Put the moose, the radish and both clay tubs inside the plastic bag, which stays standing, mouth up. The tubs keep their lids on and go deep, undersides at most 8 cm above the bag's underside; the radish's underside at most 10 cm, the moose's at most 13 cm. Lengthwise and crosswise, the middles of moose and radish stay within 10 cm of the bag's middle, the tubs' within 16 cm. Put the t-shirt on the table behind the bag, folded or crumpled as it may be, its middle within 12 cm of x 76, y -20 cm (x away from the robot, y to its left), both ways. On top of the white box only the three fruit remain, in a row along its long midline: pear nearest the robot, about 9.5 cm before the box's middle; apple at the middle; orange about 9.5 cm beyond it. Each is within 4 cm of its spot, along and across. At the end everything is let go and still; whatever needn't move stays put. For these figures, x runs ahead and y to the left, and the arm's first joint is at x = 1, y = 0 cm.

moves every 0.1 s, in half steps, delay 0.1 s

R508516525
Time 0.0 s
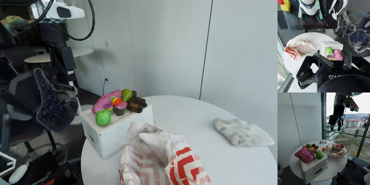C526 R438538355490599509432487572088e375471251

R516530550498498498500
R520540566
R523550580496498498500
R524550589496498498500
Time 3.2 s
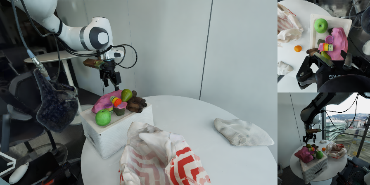C526 R458579420498600500425498566088e419471314

R509498515
R507496511
R505494509
R505494509
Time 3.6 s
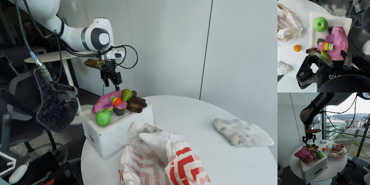C526 R459580421498600500425498566088e420472315

R503496506
R502498502
hold
hold
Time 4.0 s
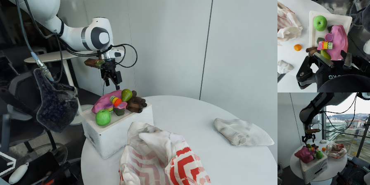C526 R459579422499600501426499567088e420472315

R500500496
hold
hold
hold
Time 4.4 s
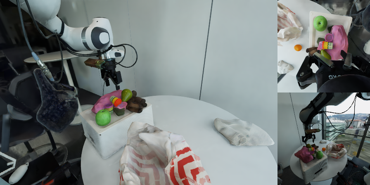C526 R459579422499600500426499567088e420473316

R504528496500504498492
R509558495500508498492
R506566497500510498493
R506576501502508498500
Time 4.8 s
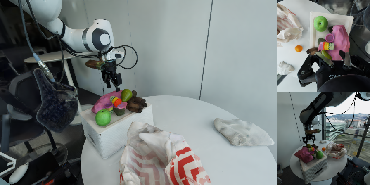C526 R460583421499600498427501569080e421473317

R504576502504508498500
R504568502506506499500
R502560502506502499500
R500552502506502499500
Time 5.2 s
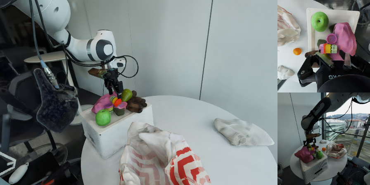C526 R460593421499600497430501571080e424476321

R500548502506500499500
R498532502506500499460
R500520502506500497460
R500508502506500497460
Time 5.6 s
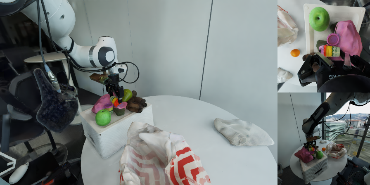C526 R460600421499600497430501571074e425478323

R500504498506500497460
R502504496506500499460
R502504496506500499460
R500502496504500498460
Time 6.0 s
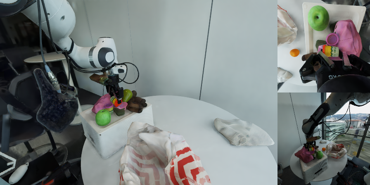C526 R460600422499600498430501571065e425478323

R501502494
R499500494
R499500494
R499500494
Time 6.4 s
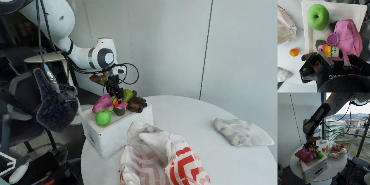C526 R461600422500600500430500571065e425478323

R498464496
R498430496
R498396496
R498372496
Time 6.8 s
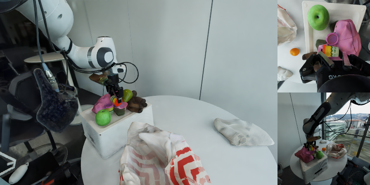C526 R461598422501600501430500571065e424477321

R494394497
R492428499
R488464501497500506490
R488484503497498508490
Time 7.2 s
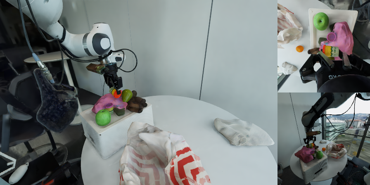C526 R462584421503600501431502572065e420473316

R488490505497498508490
R488490505497498508490
R491490507499498506490
R495490510
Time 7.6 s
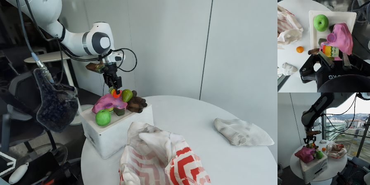C526 R461584420502600500431501572065e420473316

R497494508
R499498506
R502502504
R502504502
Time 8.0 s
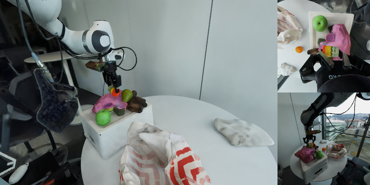C526 R460582421500600500430500572065e420473316

R502504502
R502504502
hold
hold
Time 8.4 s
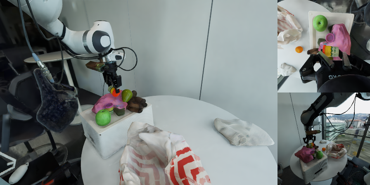C526 R460583421500600500430500572065e421473316

hold
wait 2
R513500473
R527500446
R537500421502502498490
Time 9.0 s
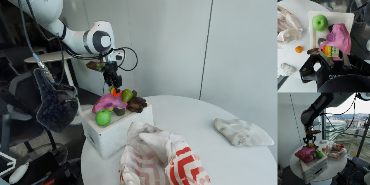C526 R461583421500600500430500572065e421473316

R541498403
R540492395505502494490
R536490395507502495490
R534490393507502493490
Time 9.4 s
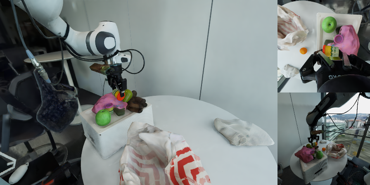C526 R469584410499600499431500572065e421471311

R532492392507502493490
R532492394507502493490
R532494394509502493490
R534494395509502493490
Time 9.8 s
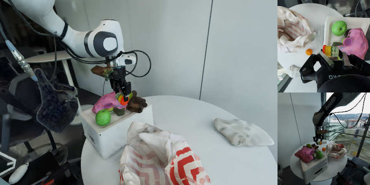C526 R475584397500600500431500573065e418467304

R534494395509502495490
R534492395507502495490
R534492397507502493490
R531492400507502493490
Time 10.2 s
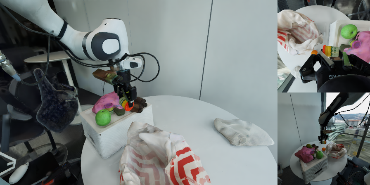C526 R481584384501600501432500573065e415465298

R531494400509502493490
R531494400509502493490
R531494402509502493490
R531494402509502493490
